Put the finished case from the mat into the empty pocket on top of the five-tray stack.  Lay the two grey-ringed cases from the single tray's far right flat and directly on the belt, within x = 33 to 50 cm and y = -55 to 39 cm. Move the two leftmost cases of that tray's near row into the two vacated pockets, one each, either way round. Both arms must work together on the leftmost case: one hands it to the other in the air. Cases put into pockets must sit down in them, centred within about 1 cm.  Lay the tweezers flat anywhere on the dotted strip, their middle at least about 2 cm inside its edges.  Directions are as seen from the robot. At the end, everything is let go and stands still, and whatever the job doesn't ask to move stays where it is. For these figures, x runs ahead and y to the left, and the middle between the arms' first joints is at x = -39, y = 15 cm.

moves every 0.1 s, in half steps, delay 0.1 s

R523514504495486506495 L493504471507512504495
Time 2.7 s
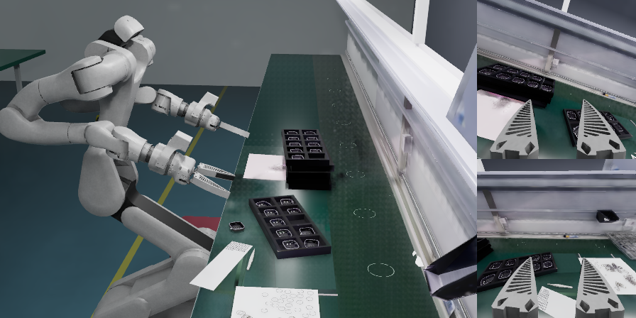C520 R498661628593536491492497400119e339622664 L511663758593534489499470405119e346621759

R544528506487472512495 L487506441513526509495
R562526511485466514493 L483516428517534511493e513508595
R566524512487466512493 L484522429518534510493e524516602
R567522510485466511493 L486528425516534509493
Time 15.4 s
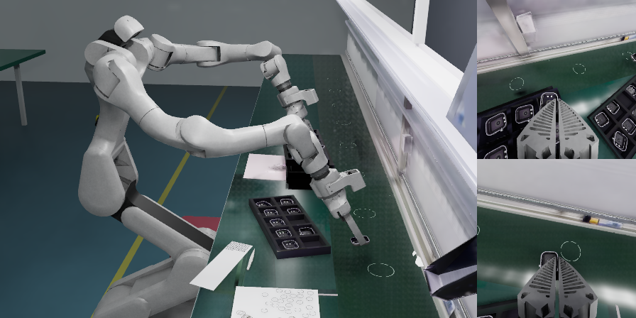C520 R595703623552585495508489401003e473626628 L573678760547586478461498408002e468585817

R498514496 L512502508
R498516496 L510504506
R497514497 L505506507
R497510497 L503506505
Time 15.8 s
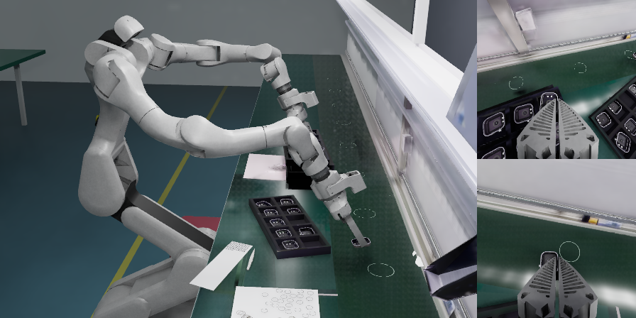C520 R595704622553585494507489401003e472626628 L574679761547586478462498408002e468584817

R498506499 L502506507
R498506499 L502504507
R497506500 L502504507
R497504500 L502504507
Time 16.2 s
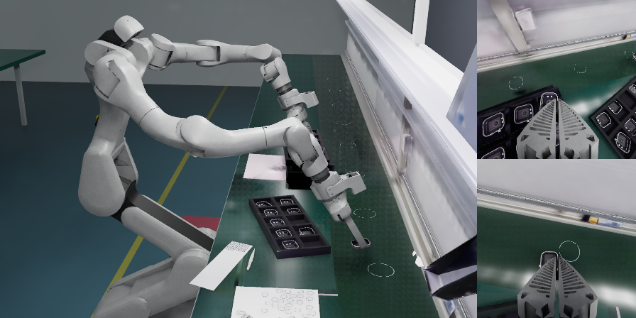C520 R595705622552585494507488401003e472626628 L574679761547586479462498408002e468584817

L502504504
hold
hold
hold
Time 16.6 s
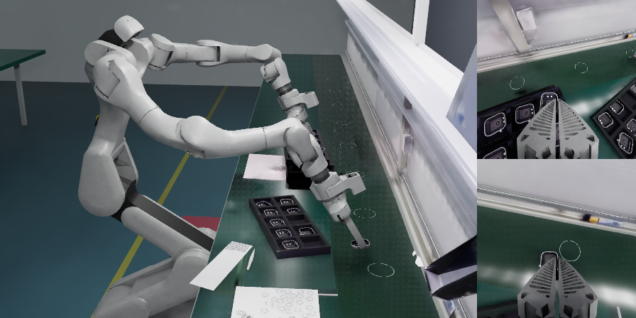C520 R595706623552585494507488401003e472626628 L574680762547586479462499408002e468584817

hold
R501510498 L501510498
R501520498 L501520498
R500526503 L501524498
R499524504 L500522500
R499520504 L500518500
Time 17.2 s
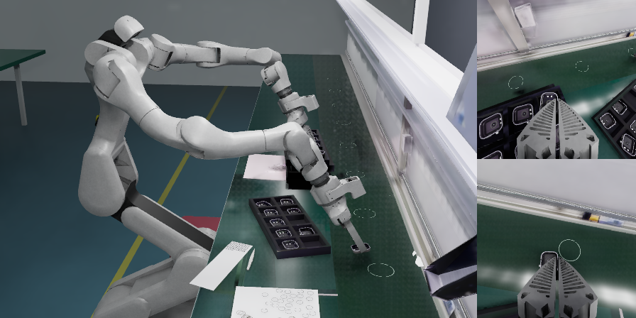C520 R595709622552585493507488401003e472627628 L575683762547586479462499408002e468585817

R499516504 L498516499
R499514504 L501514498
R499510504 L501510498
R499510504 L500508500
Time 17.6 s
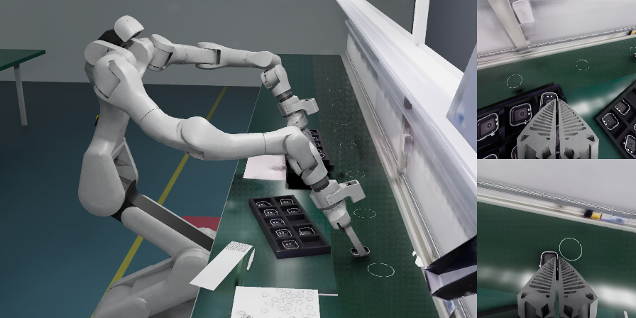C520 R595712622552585493507488401003e472627629 L575686762547586479462499408002e468587817

R499512504 L500508500
R499514504 L500510500
R499510504 L500508500
R499506504 L500504500
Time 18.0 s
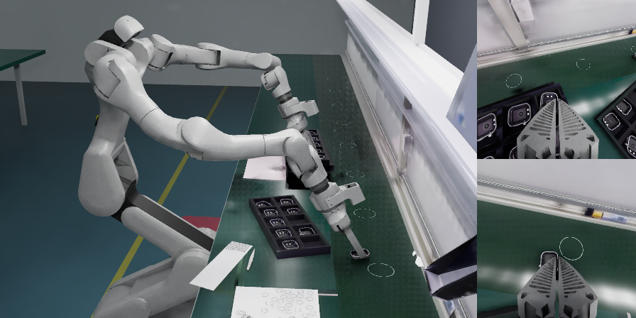C520 R595713622552585493507488401003e472628629 L575688762547586479462499408002e468587817

R500502506
R499502504
R500500503
R500500503
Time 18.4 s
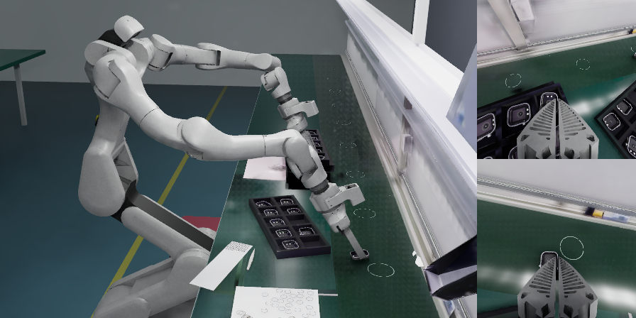C520 R595714622552585493507488401003e472628630 L575688762547586479462499408002e469587817

hold
hold
hold
R500500500502500501514 L500500500500500500514
R500498500502500501507 L500500500500500500507
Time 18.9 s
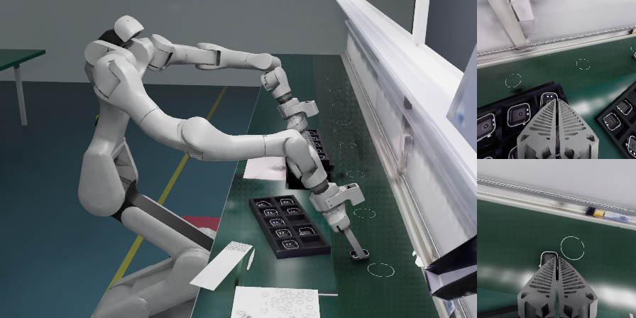C520 R595714622552585494507488401005e472628630 L575688762547586479462499408004e469587817

R503492500 L498496499
R503490503 L500492497
R502466501500500500505 L500466497500500500504
R500442500500500500505 L497442495500500500505
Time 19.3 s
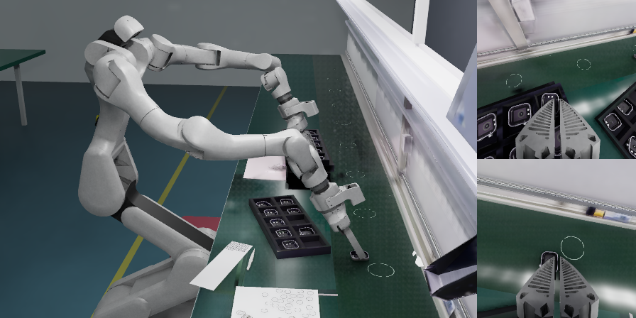C520 R595713622552585494508489401010e472627629 L575687762547586480462499408010e468587817

R488456511493488505500 L478452492502506501500
R475480523487476512500 L460476492500512503500
R468490531484470515500 L447488491502516504500
R473482529484470513500 L449490498503516503500
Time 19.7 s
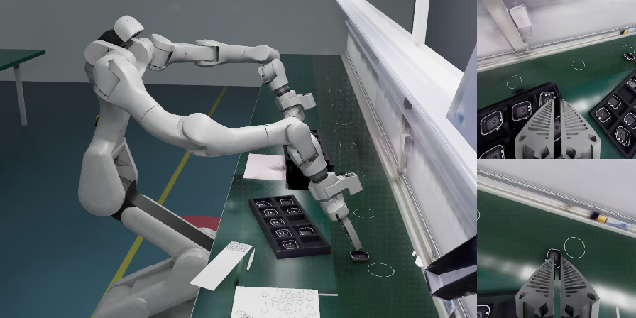C520 R590708627546588495523482404013e473624627 L569680760545587477456499410013e465583819

R473484529484470513500 L449492501503516503500
R473486529484472513500 L449492501503514503500
R475482529484472513500e517460486 L448494500503514503500
R474482530485470514500e520456486 L448494500503514503500
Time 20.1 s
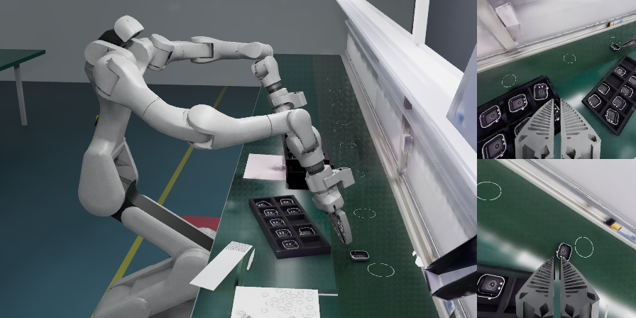C520 R584707633539592493542476413013e475621626 L560679759541587474448499415013e461581821

R482472527485472511500 L448496503503514503500
R483476530485470511500 L448494503505516504500
R476482535484470513500 L446494501505516504500
R479478534485470511500 L449492498503514503500
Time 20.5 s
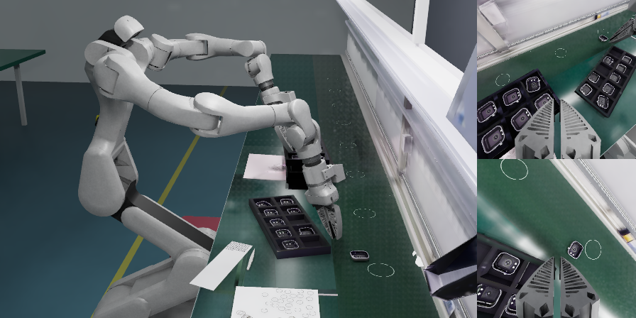C520 R577706639531594490562472427013e478614625 L550678758536589471439500421013e456578824

R478480539485470511500 L450492500503514503500
R479480537484470513500e522448514 L449494501503514503500
R479480540484470513500e523446519 L449494501503516503500
R486472541487470510500 L449494501503516503500
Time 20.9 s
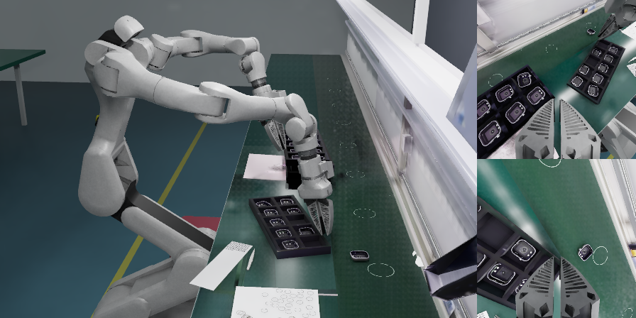C520 R570706645524596485579472446013e482607627 L541677757532590469431500428013e450576825

R481478541487470512500 L443500502503514505500
R476482540484468513500 L422526502504514511500
R478480541485468511500 L414538503504514514500
R476482543485468511500 L412538501504514514500
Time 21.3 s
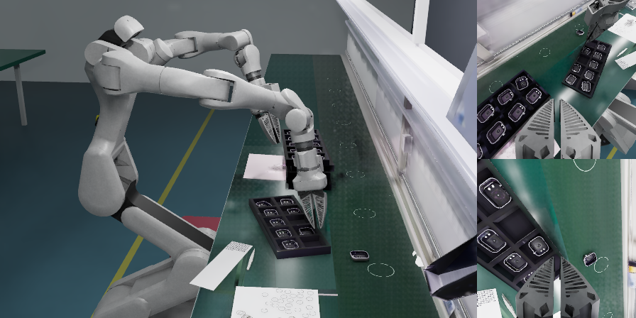C520 R564704652518596479591475467013e485599632 L534671756531589467424502435013e444577827

R476484540484470513500 L421530501505516512500
R475486542484470513500 L421530501505516512500
R476486540484468513500 L436516498503514508500
R475486539485468514500 L435522500503512508500
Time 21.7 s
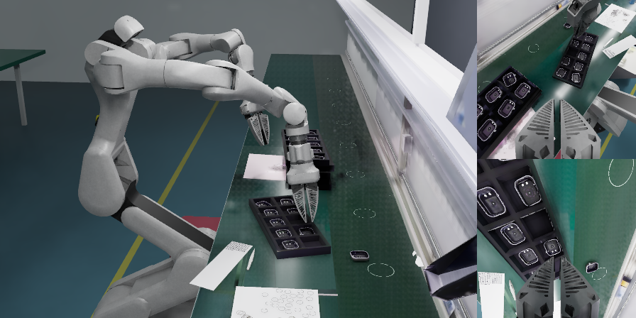C520 R557702660514595471598483493013e487594639 L522672756523591466417501445013e438580827

R475486539485470514500 L455520501502506507500
R480488533487474510500 L470520498501502508500
R489490525490482505500 L492506501
R490500515493486505500 L501494498e502508501
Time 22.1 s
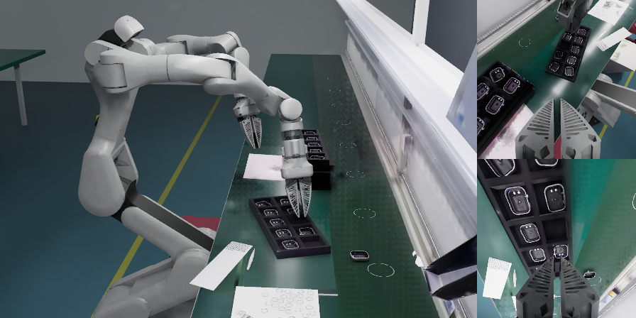C520 R553701666512593465599491510013e487591645 L516675756519592467415498447013e436581828

R494508508493488505500 L500496497e500516503
R496508505496492505500e499496520 L501494498
R497510503e500496513
R507504501
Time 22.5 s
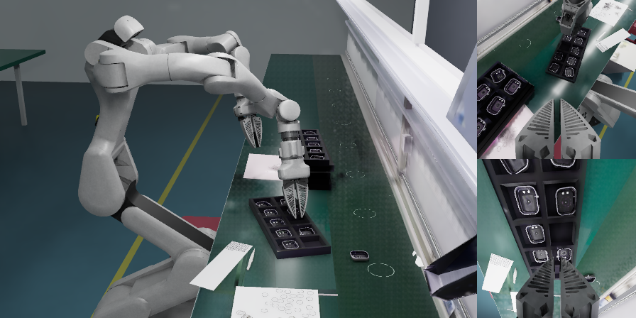C520 R551703667511592463598495518013e487591648 L517674756519592466415498447013e437582828

R505504497
R504508495
R502512494499500502500
R502512494
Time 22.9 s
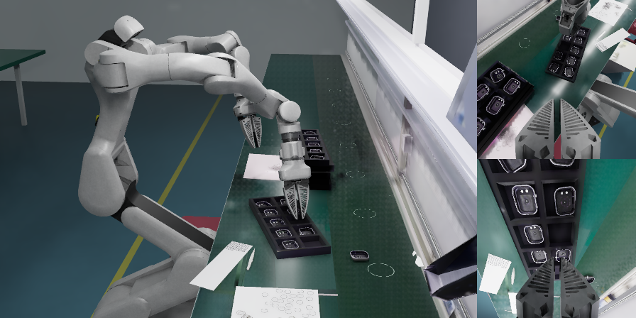C520 R552705666512592463598495518013e487591649 L516674756519592466415498447013e437582828

R498506499
hold
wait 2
R501514483
R503526469498498499500
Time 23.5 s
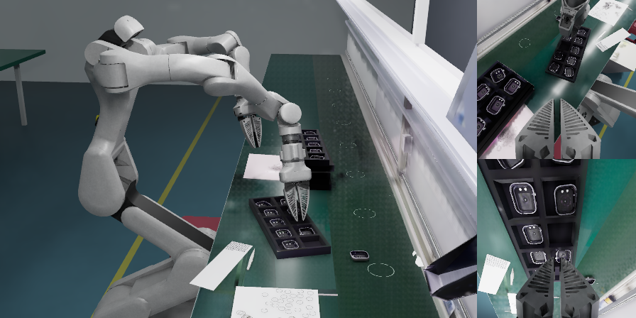C520 R552706665511592462598496518013e487593648 L516674756519592466415498447013e437582828

R505532470
R503534481
R503526490
R504516493
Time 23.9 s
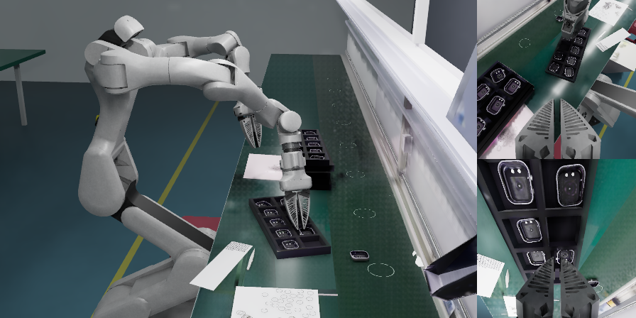C520 R552712661512592462598495519013e486595647 L516674756519592466415498447013e437582828

R504508495
R504506498
R504506498501500498495
R504506498501500498495
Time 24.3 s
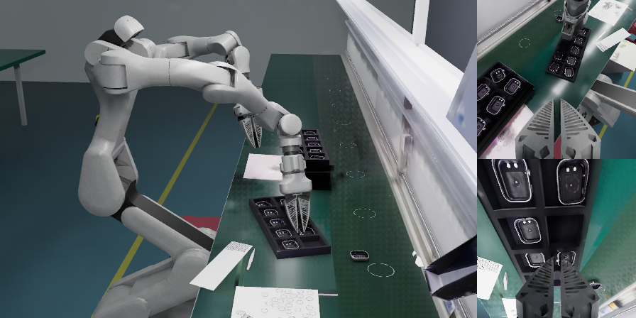C520 R552713661512592462598495519012e486597647 L516674756519592466415498447013e437582828

R501506498
R502504501
R502502501500500500495
R503500500500500500495
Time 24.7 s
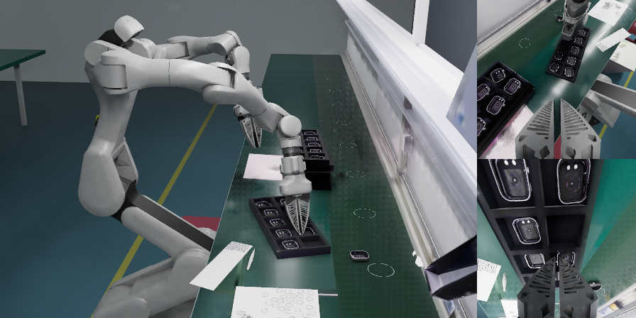C520 R552714660512592462598495519004e486598646 L516674756519592466415498447013e437582828

R502500501
hold
hold
R500492500500500500507
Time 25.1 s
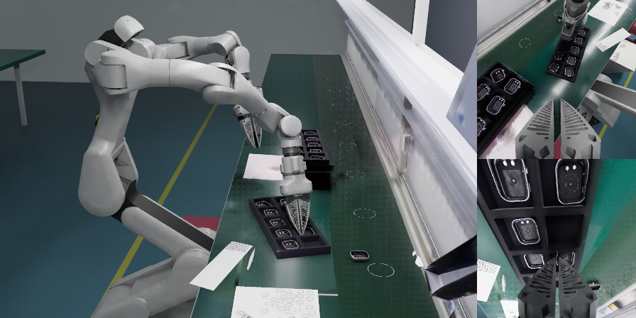C520 R553714661512592462598495519002e486597646 L516674756519592466415498447013e437582828

R500484500
R501462498
R503442500
R504456501
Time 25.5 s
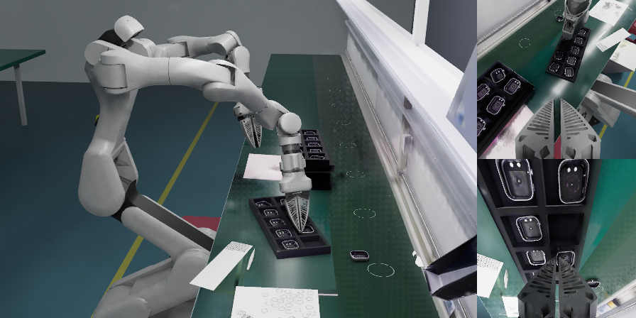C520 R552711660512592462598495520002e487595646 L516674756519592466415498447013e437582828

R506480502
R500494503
R500496503
R500496503
R500496503
R500496503
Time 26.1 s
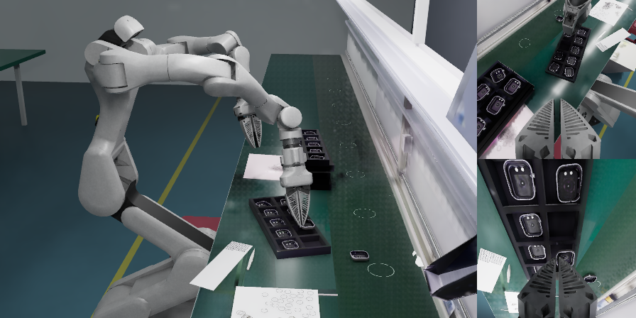C520 R553707660512592462598495520002e487591645 L516674756519592466415498447013e437582828

hold
hold
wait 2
R519496493498486499500
R540490484497470497500
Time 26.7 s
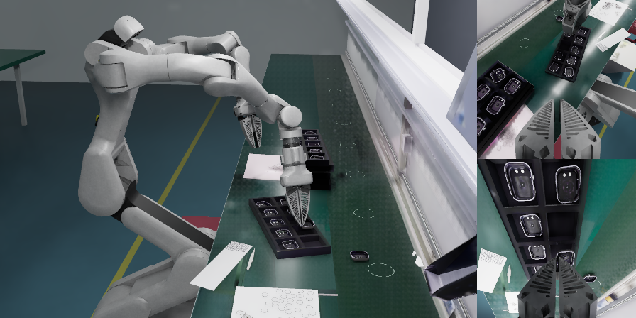C520 R553706661513592463597495522002e487590643 L516674756519592466415498447013e437582828

R553486474495464496500
R553486474495464496500
R553488474497462495500
R552488476498462496500
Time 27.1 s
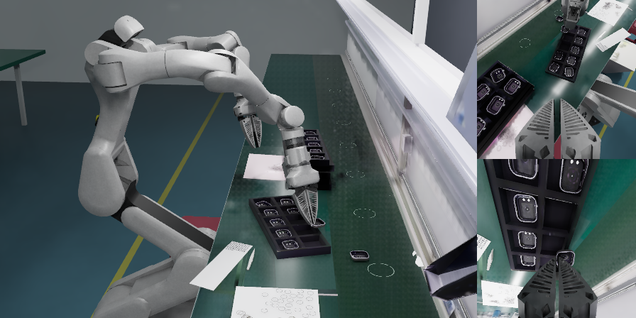C520 R562704657523591465590494543002e487586638 L516674756519592466415498447013e437582828

R552494476497464497500
R552500476495464496500
R551506478495464496500
R549508476495464496500
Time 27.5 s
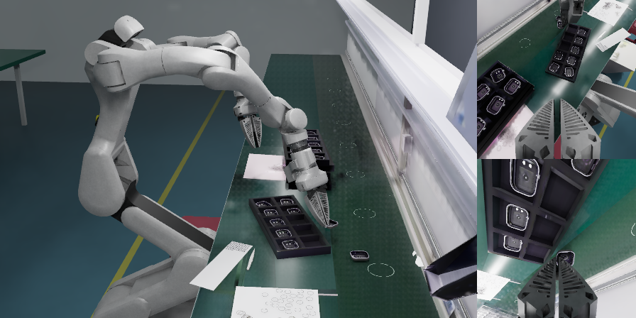C520 R572704653534589470576493565002e487583632 L516674756519592466415498447013e437582828

R549510476497464497500
R549510476497464497500e493510468
R549510476495464496500
R542518475497464497500
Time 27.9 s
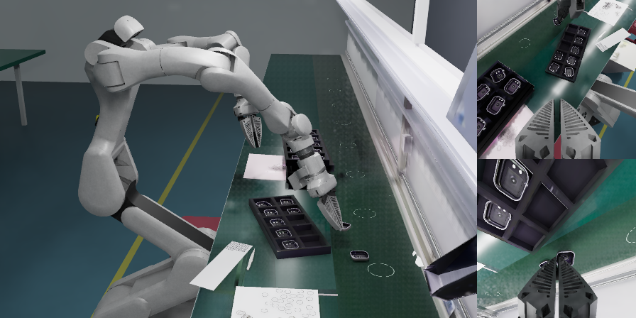C520 R583704649544587477556493582002e486583627 L516674756519592466415498447013e437582828

R541518474496464499500
R541516474496464499500
R524514484497478500500
R519514484499482502500
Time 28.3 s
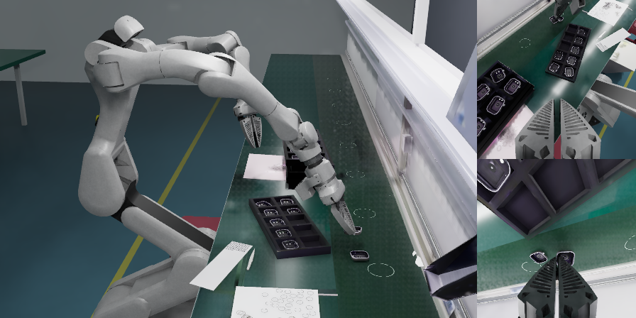C520 R591706645550586486535494593002e485585624 L516674756519592466415498447013e437582828

R523514488498478499500
R515514486497484500500
R501522493499494502500
R496526499
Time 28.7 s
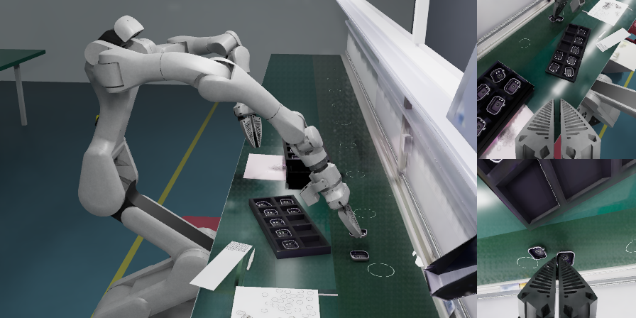C520 R595707643551585491526495597002e484588624 L516674756519592466415498447013e437582828

R494528500
R496522499
R496520499
R497520497
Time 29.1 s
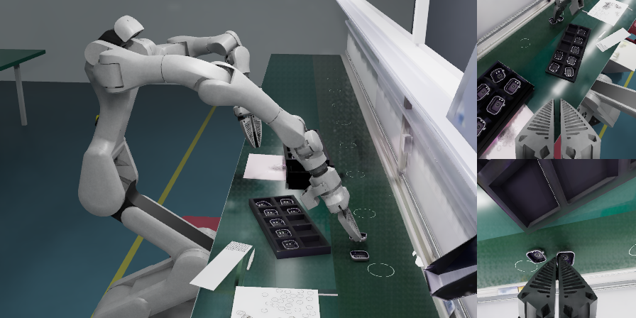C520 R595711643551585491526494597002e484591624 L516674756519592466415498447013e437582828

R497516497
R496516499
R496516499
R496516499
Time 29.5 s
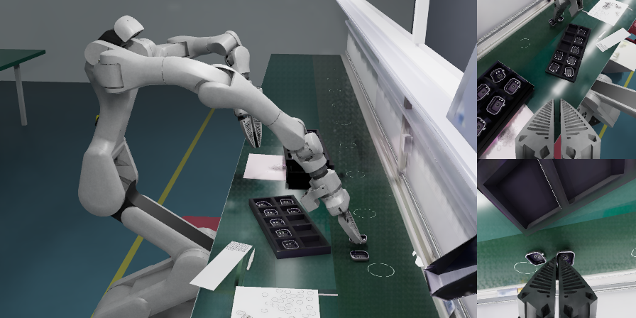C520 R596712643551585491526494596002e484593625 L516674756519592466415498447013e437582828

R494512500
R496510499
R496508499
R496508499
R496506499
R496506499
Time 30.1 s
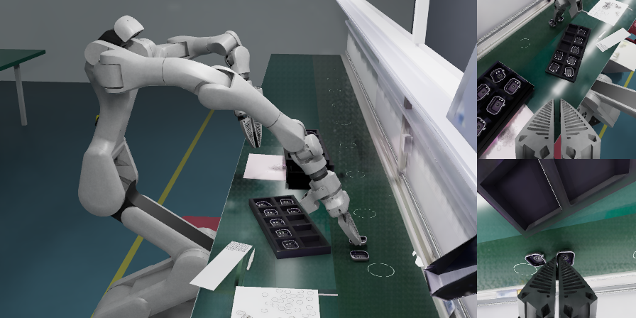C520 R595714643551585491525495597002e484594625 L516674756519592466415498447013e437582828

R497504500
hold
hold
hold
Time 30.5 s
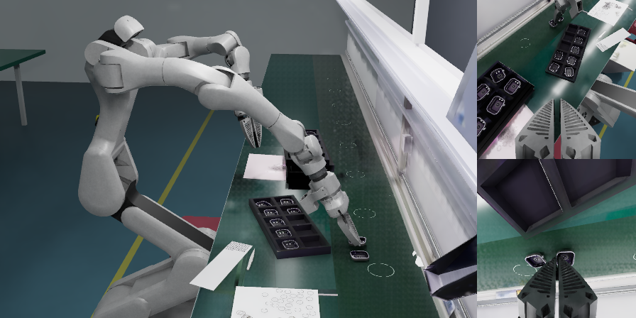C520 R595714643551586491525495597002e484594625 L516674756519592466415498447013e437582828

hold
R500498500500500500514
R500498500500500500507
R501494498
R503490497
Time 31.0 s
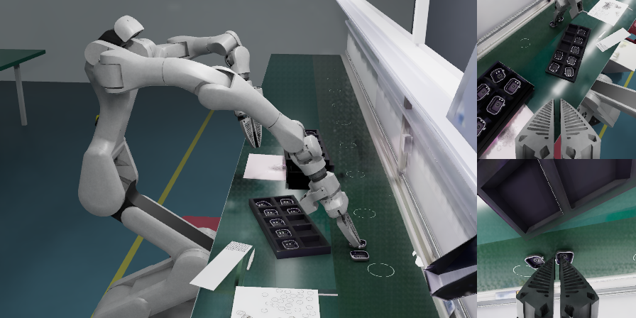C520 R594714643551586491525495597010e484593625 L516674756519592466415498447013e437582828

R503464497498500499506
R503440497498500499506
R482448511506512505500
R460470529512524513500
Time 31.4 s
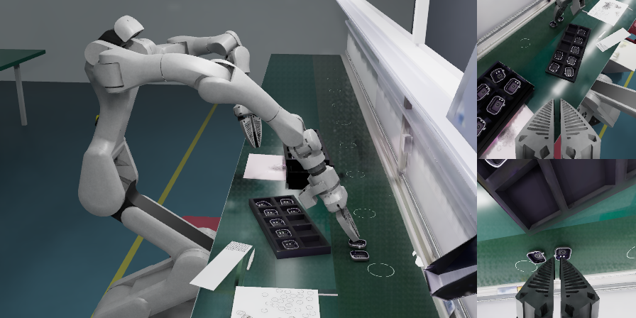C520 R592708644549587491527495596013e484588624 L516674756519592466415498447013e437582828

R468486528511518509500
R464488527509516511500
R450488537514522515500
R466488531512516510500
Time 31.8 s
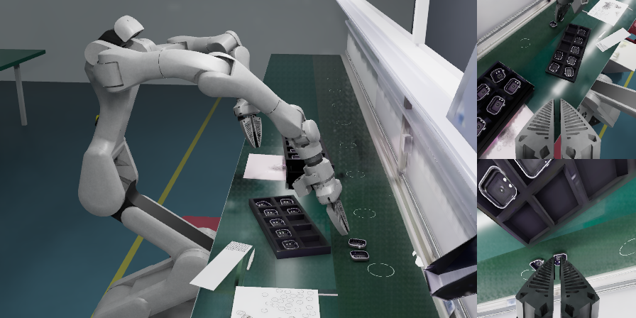C520 R584707650541591492539491592013e484585623 L516674756519592466415498447013e437582828

R465488525511518512500e497500492
R452488535513524516500
R462496526509518511500
R459496526509518511500
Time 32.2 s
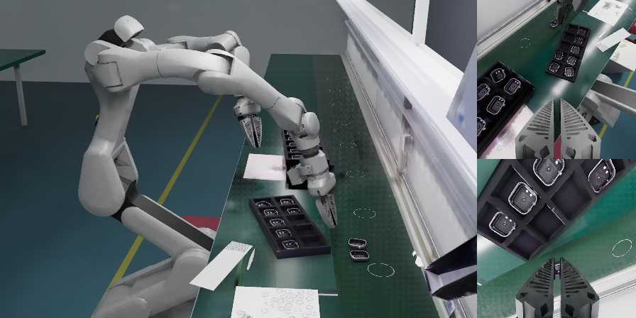C520 R576705656531595495551488585013e484584622 L516674756519592466415498447013e437582828

R449490538514524515500
R465488528511518512500
R464490527511518512500
R452490538514524515500
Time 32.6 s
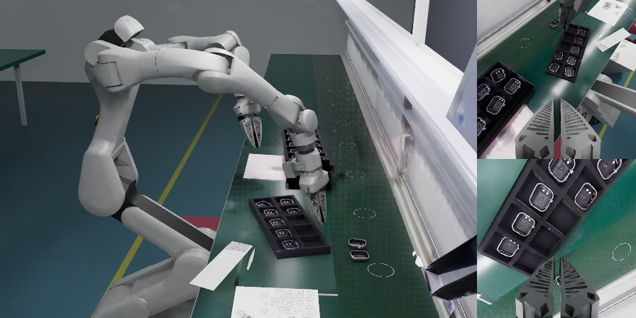C520 R567705663521598499564487575013e484583621 L516674756519592466415498447013e437582828

R463492529509516511500
R464490527509518511500e495506488
R451488539514524515500e495508485
R458496525511518512500
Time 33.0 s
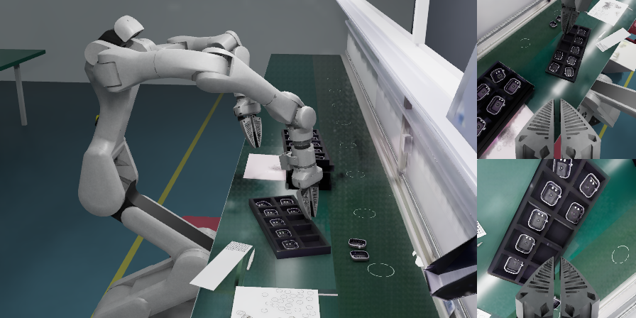C520 R559703669515599504574487566013e483583620 L516674756519592466415498447013e437582828

R457496526510518513500
R445492540514524517500
R460494529511516512500
R458496525511518512500
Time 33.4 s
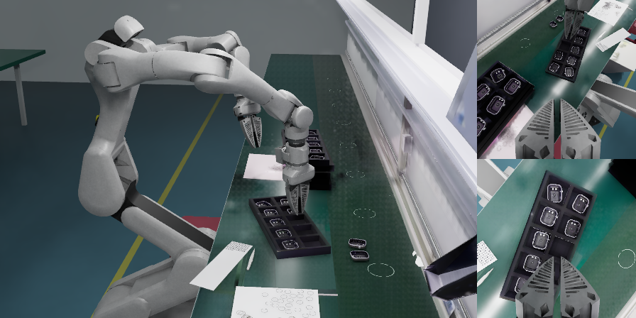C520 R550703675506599510583489555013e483584618 L516674756519592466415498447013e437582828

R445492540514524517500
R458494530510518513500
R458494527510516513500
R445492540515522516500
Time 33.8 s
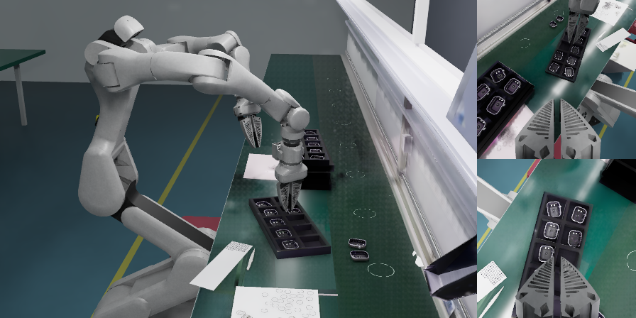C520 R542702681499599517590493543013e482584615 L516674756519592466415498447013e437582828

R458494530511518512500e491516482
R465496525509516511500e490520484
R455498528510518513500
R455498528510518513500
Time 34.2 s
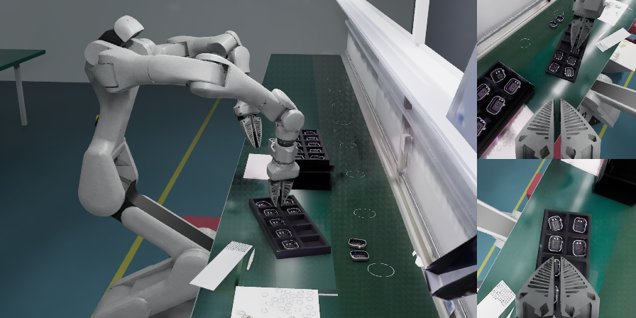C520 R533701687493597525595498531013e480586613 L516674756519592466415498447013e437582828

R471502525508514509500
R479506522508510506500
R480508520506508505500
R484506518505506504500
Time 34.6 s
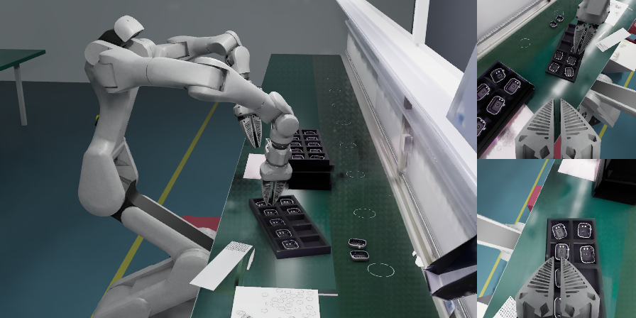C520 R527702692490595531597503522013e479589611 L516674756519592466415498447013e437582828

R491506513
R497506510
R498506509
R499506510
